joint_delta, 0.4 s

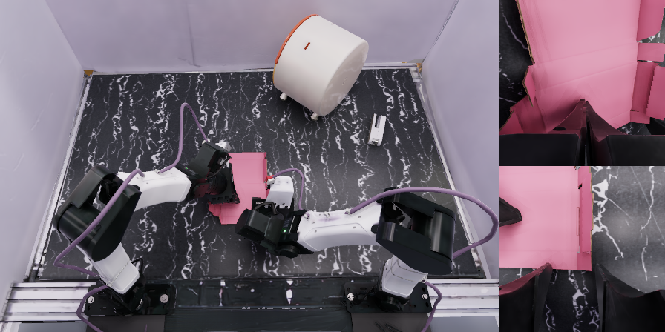R joints 71 95 45 -14 44 64, 198 -25 31, 76 7 -65, 1 -99 -11, 52. L joints -35 97 46 -6 8 -39, 266 60 18, 38 -44 -81, -7 -89 45, 0. Camera -183 21 946, 51 0 -86, -1 -100 0

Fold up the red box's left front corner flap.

R505518502508519503501 L501505499486495502500
